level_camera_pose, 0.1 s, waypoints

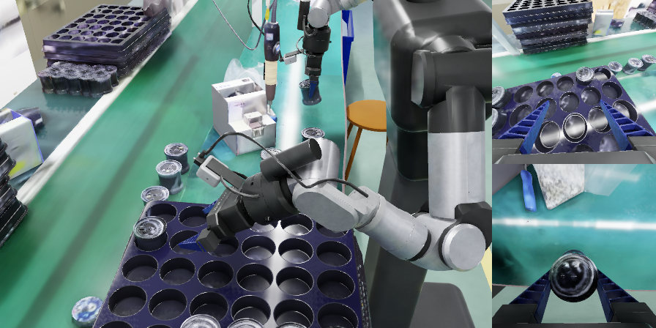R 225 759 1543, -11 99 1, 8 0 100, 70. L -100 618 678, -78 56 28, 35 3 94, 103. Camera 838, 0 57 82, 100 0 0
R556690636489599501508500600070 L475654419422556528535503594103

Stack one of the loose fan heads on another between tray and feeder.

R561689619502600499495501600029
